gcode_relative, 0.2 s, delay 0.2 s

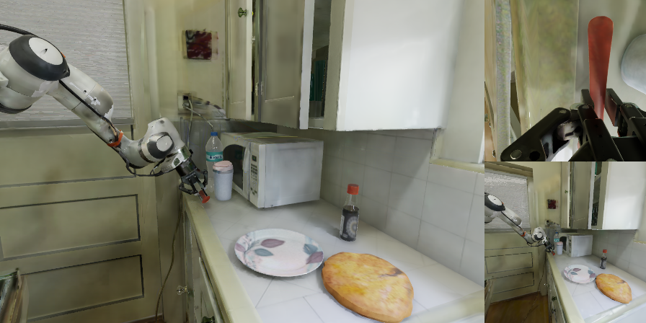R 662 367 33, 46 -12 -88, 86 -21 47, 20. Camera 240 -572 376, 54 82 -20, 84 -55 0

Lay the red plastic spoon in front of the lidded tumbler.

G91 G1 X-0.7 Y0.5 Z0.1 A0.0 B0.0 C0.0 S0.0
